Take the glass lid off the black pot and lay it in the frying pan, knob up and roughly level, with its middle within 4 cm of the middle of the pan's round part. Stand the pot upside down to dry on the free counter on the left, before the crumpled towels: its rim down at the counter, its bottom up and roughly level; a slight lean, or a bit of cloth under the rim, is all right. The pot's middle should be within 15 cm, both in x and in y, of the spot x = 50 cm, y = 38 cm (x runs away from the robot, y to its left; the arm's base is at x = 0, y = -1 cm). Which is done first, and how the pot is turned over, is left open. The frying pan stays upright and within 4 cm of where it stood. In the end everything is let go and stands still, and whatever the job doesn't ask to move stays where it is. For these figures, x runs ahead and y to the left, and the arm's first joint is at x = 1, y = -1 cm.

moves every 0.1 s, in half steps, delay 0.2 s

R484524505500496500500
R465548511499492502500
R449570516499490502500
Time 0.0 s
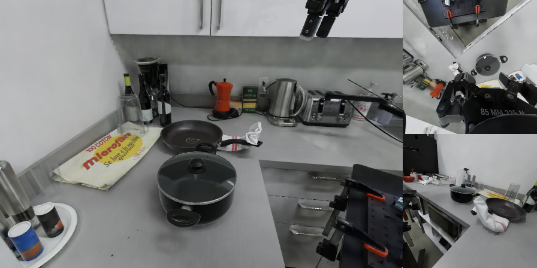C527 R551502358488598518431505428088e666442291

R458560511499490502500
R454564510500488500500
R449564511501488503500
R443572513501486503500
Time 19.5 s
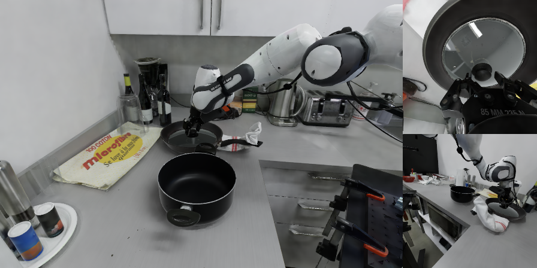C527 R487609472479595522428500431070e580509377

R529394468479522493508
R535404455467530489508
R533418447462534491500
R528436435459536492500
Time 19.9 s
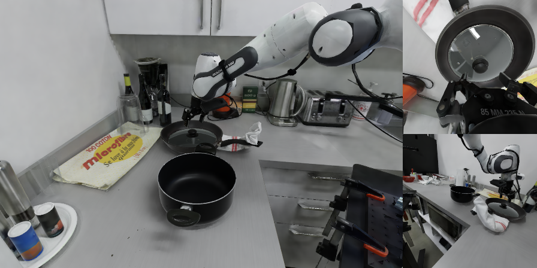C527 R491595469484597518422499437087e581498377

R524450429458538494500
R518464419458538494500
R514474414460538495500
R511488411460538495500
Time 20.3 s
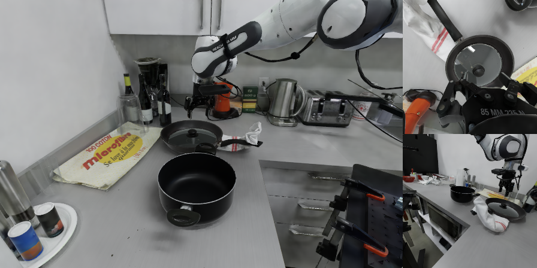C527 R497585460493600501411494455088e583490375

R510498405460538495500
R508506404457538495500
R508512404457538495500
R507514406457538495500
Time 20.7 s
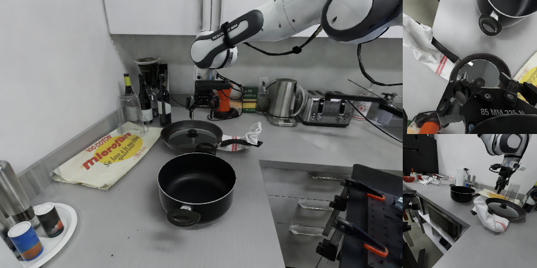C527 R500584447497599484404493475088e583487375

R507514406459540496500
R500506432470528500500
R497502437472526501500
R498500440472524501500
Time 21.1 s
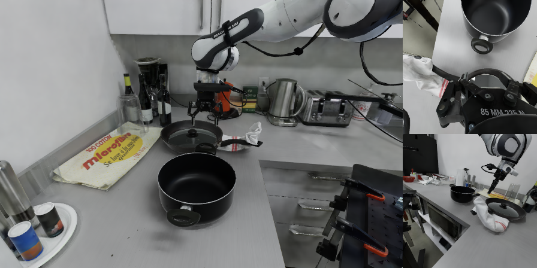C527 R503588435498594467400495494088e584486375

R496498439472524501500
R494498456478518502500
R493496462481516501500
R490494468483516502500
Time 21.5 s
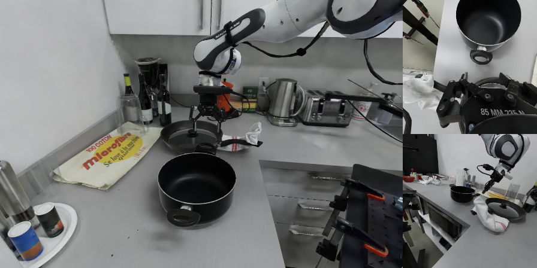C527 R505589427496590457400498505088e585485375

R487494468482514504500
R486494470484514505500
R487494473486512506500
R488494476486512506500
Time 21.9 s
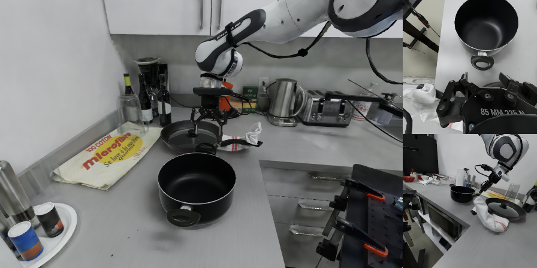C527 R506590423496588452401501511088e586484375

R487492477486512504500
R486492479488510505500
R483490484490508506500
R482490491492506507500
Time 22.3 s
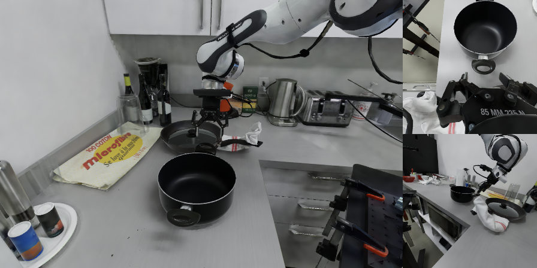C527 R506591420495586449401503516088e587483376

R480488494494504508500
R481488497494504508500
R481488497494504508500
R481490497494504508500
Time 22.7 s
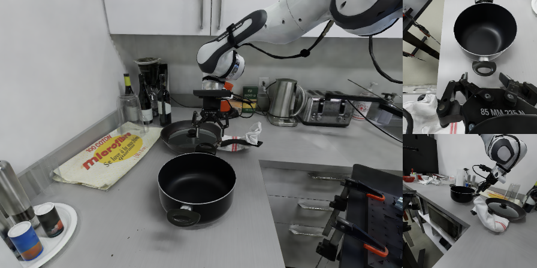C527 R507591419494585448401504516088e587483376

R485492499496502507500
R490494502
R492498502
R494500503
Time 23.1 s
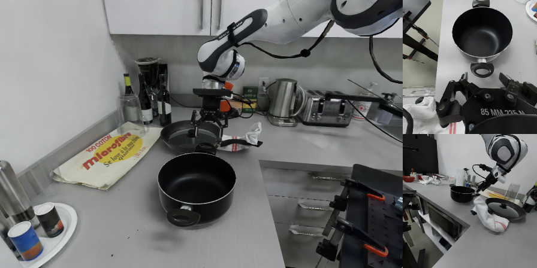C527 R505590418491584446402502519088e587483376

R496502503
R497502505
R497502505
R498502504
R498504504
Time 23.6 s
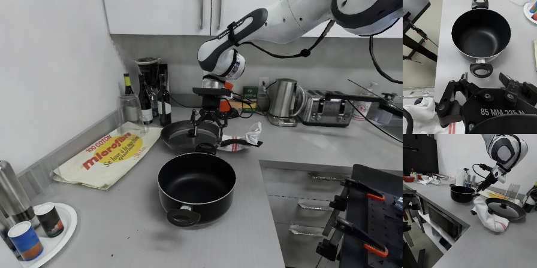C527 R504589418491584446402501518088e587483376

R499504502
R499504502
R499504502
R499504502
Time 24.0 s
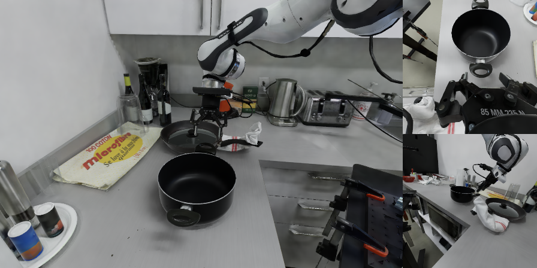C527 R504589419490584446402500518088e587483376

R499534493
R497558485
R495574479
R491574479
R489556483
R488538480
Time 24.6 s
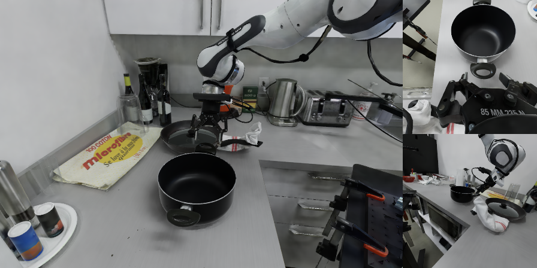C527 R505597416491583445402501517088e586486377

R487522477
R489516474
R492514473
R496514473
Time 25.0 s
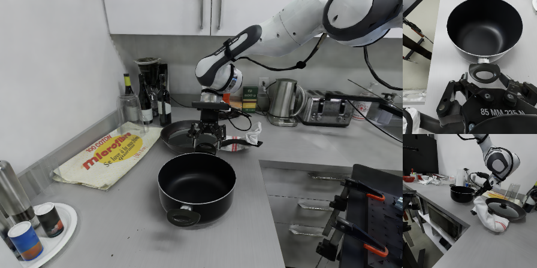C527 R503602414491583445401501517088e585489377

R498512474
R499510477
R499508477
R500504479
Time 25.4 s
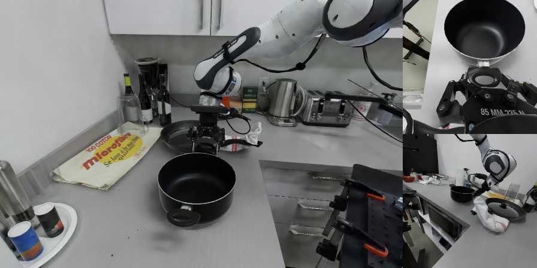C527 R502604411491583445401501517088e584489376

R500500482
R502498488
R501496489
R503494490
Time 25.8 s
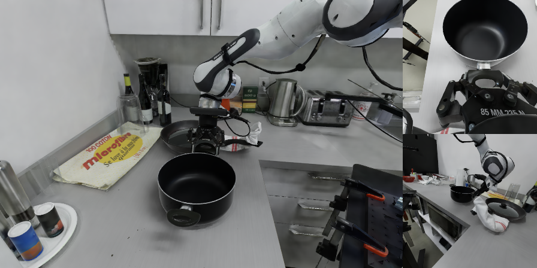C527 R502605410491583445401501517088e584488376

R503494490
R504494488
R507496488
R507500490
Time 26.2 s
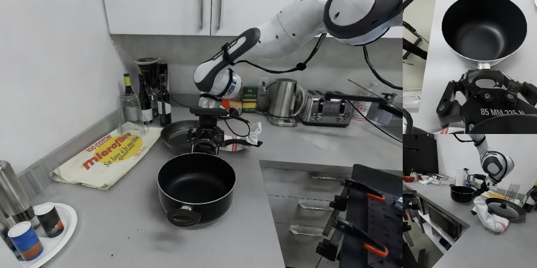C527 R502605410490584446402500518088e584487375

R507502495
R504504500
R504504502
R504504502
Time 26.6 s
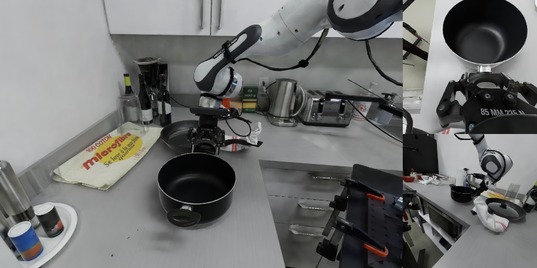C527 R502604408490584447402500518088e584485375

R503504504
R503504504
R503504504
R501504503
R501504503
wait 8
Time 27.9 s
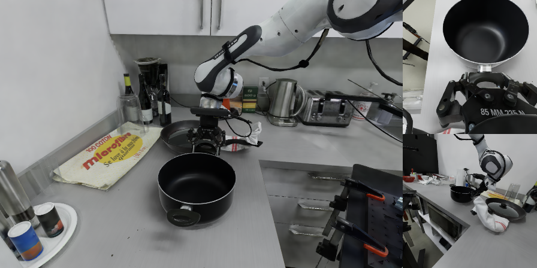C527 R503605408491584447402500518088e585485375

R496498503
R496498503
R497498501500500500460
R497498501500500500460
R498498499498500499460
R498498499498500499460
